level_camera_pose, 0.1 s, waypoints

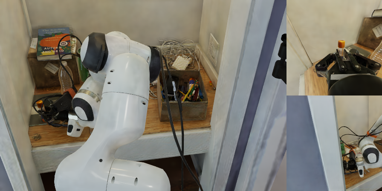R -429 901 1043, -89 21 39, 40 1 92, 25. Camera 961, 0 62 79, 100 0 0
R393725511411521539540501592025

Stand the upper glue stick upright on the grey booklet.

R393726514411519542543500590000
